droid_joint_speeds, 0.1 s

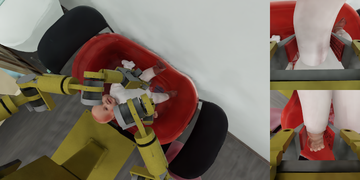R joints -18 114 -143 48 44 -118 113, 494 -137 345, -7 -15 -99, 81 56 -14, 30. L joints -153 -107 147 -62 -35 79 -52, 629 -23 347, 37 -37 -85, -25 -92 29, 52. Camera 495 -58 1142, 8 6 -100, 57 -82 0

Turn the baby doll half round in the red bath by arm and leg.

[-0.17, 0.02, 0.06, 0.00, 0.06, 0.14, 0.80, 1.00, -0.01, 0.00, -0.10, 0.41, -0.31, -0.34, 1.01, 0.85]
